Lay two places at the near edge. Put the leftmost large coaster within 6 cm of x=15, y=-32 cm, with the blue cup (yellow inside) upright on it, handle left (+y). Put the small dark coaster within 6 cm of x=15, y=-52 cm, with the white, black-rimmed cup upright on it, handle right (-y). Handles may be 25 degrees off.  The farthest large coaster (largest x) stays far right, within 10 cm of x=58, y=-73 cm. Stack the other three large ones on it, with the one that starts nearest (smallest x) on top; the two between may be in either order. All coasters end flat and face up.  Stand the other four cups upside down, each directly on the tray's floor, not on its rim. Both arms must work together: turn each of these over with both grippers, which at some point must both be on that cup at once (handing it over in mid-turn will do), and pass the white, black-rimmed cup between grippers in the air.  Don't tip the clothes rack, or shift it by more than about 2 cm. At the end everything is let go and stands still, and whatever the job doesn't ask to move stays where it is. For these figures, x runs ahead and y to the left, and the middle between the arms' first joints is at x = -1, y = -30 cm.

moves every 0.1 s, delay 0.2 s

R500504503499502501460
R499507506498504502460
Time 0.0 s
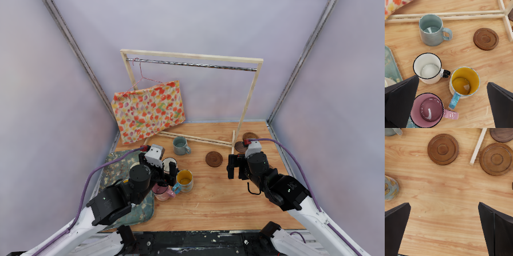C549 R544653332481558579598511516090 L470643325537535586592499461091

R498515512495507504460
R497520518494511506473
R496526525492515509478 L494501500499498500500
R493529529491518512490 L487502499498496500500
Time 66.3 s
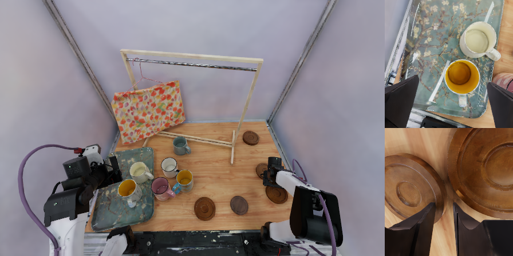C549 R603715337541588523477534409025 L408650317480565573597501525091

R499505498
R499505498
R499505498
R499505498
R499505498
R499505498
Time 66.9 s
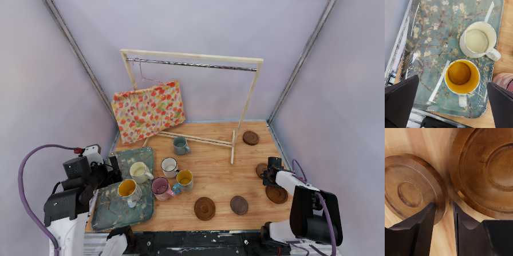C549 R603715338541588524477535409025 L408650317480565573597501525091

R499505497
R499505497
R499505497497500501500
R499505497497500501500
R499505497497500501475
R498505497497500501475
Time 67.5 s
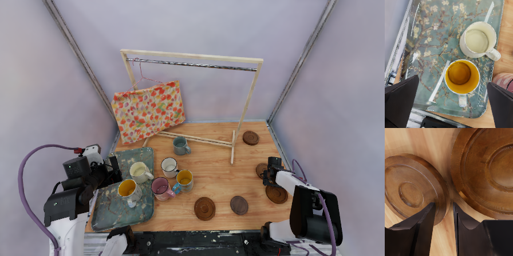C549 R603715338542588524477536409025 L408650317480565573597501525091

R498505496497500501484
R497505493496499502488
R497505493496499502488
R497505493496499502488
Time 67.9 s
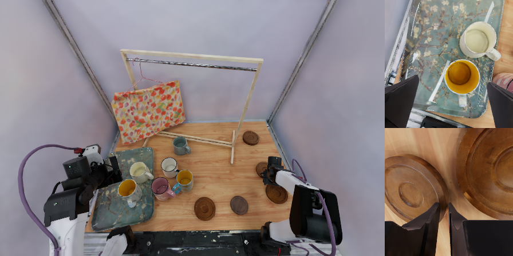C549 R604715340542587525477537410013 L408650317480565573597501525091

R497505494496499502490
R497505493496499502490
R497505493496499502490
R497505493496499502490
R497505494496499502490
R497505494496499502490
R497505493496499502490
R497505493496499502490
R497505493496499502490
R497505493496499502490
R497506493496499502490
R497505493496499502490
R497505493496499502490
R499494501499499501490
R501484508502499500490
R501477507
R501471507
R501460509503497500490
R501449511505495499490
R501444519506492499490
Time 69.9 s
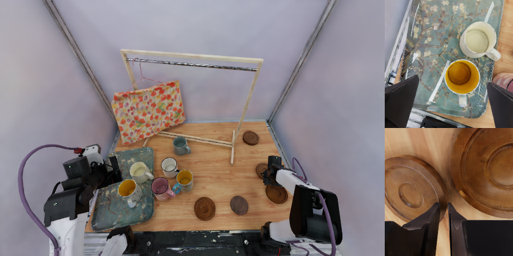C549 R604714338541588521476533409012 L408650317480565573597501525091

R501446524505489499490
R500455534503486500490
R498463541501484501490
R498474535500486501490
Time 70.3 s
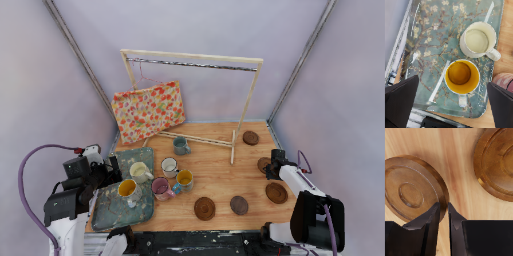C549 R604702343542587526482536408012 L408650317480565573597501525091

R496481537501486501490
R495483540502486501490
R496482549503486501490
R497481556504486501490
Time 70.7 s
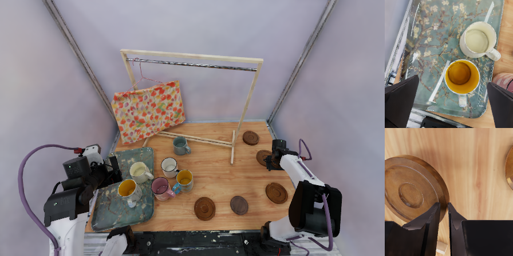C549 R605698353539588527492533406012 L408650317480565573597501525091

R497481556504486501490
R497480555504486501490
R496481540504489501490
R496481539504489501490
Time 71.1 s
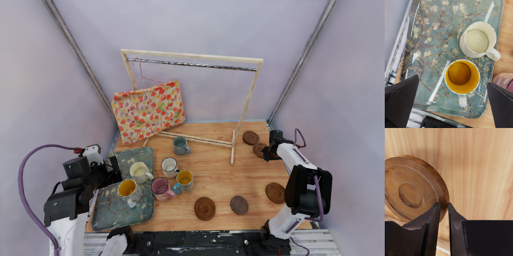C549 R605699368535589530501531405012 L408650317480565573597501525091

R495481540503488501490
R496480551504487501490
R496484554504486501490
R495487548503487502490
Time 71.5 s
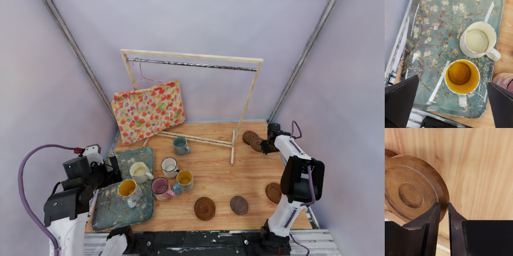C549 R605699379533589532509530405012 L408650317480565573597501525091

R495488540503488502490
R495486530503490502490
R494488523503491501490
R494489519504493501490
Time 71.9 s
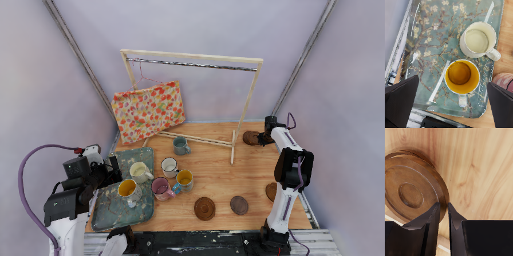C549 R605701393529589534517530406012 L408650317480565573597501525091

R494490518505493501490
R495490517505494501490
R496488518506495501490
R497485521508495501490
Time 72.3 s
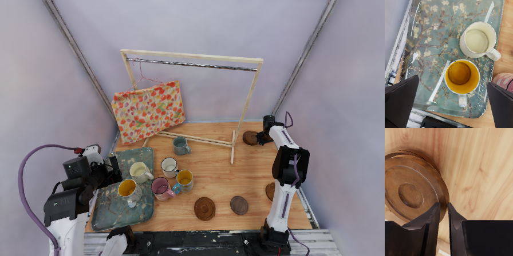C549 R604704396528590533521528406012 L408650317480565573597501525091

R497484521508495501490
R497483522508495501490
R497482522509496501490
R497481520509496500490
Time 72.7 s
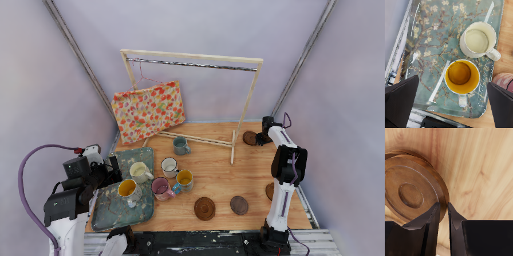C549 R604707397527591531522526406012 L408650317480565573597501525091

R497480517508496501490
R497480516508496501490
R497480515507497501490
R497479515507497501490
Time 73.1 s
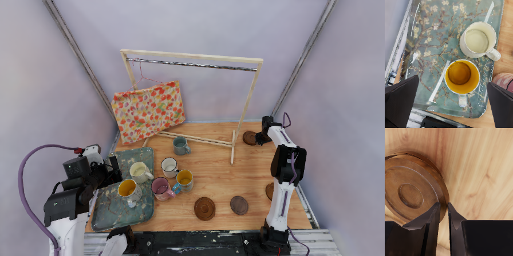C549 R604708398526591533523527406012 L408650317480565573597501525091

R497479515508497500490
R497481512507497500490
R497486508505498500490
R498487505504499500490
